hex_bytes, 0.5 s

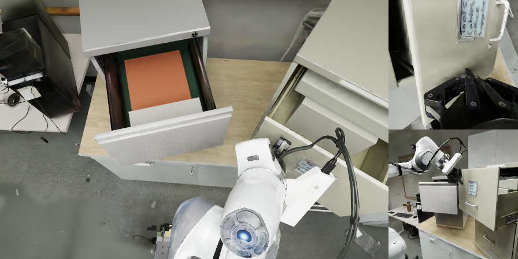R 198 643 195, 39 72 58, -41 69 -59, 0. Camera 1299, -1 93 37, 100 1 0

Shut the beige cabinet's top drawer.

7FD57CA8D800800800FFE
